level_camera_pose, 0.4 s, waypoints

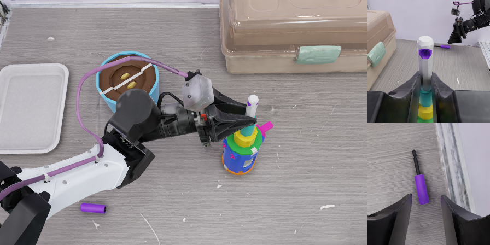R 520 794 230, 17 51 84, 98 -2 -18, 44. L 90 617 303, 98 -13 13, 13 -2 -99, 16. Camera 856, -3 90 42, 100 4 0
R630699308517551584598498482044 L522654326598487513513498401016

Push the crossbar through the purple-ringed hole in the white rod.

R629700308515550585599499483044 L522654326598486513513499401000
